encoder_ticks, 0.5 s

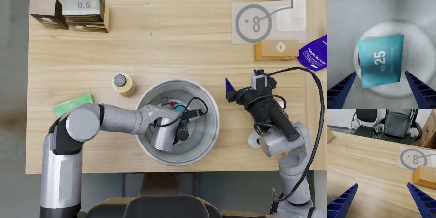R joints 0 -49 -12 -127 -51 60 -85, 443 -306 207, 78 24 -57, 29 -96 0, 103. L joints -97 22 -100 -97 72 57 59, 302 -64 53, 15 -14 -98, -96 -25 -11, 102. Camera 278 -12 1111, 5 -2 -100, -1 -100 2
2048,1492,1916,603,1463,2728,1077,103,943,2300,914,941,2862,2700,2725,102

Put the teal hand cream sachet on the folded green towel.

2048,1492,1916,603,1463,2728,1077,103,969,2286,914,964,2834,2702,2731,103
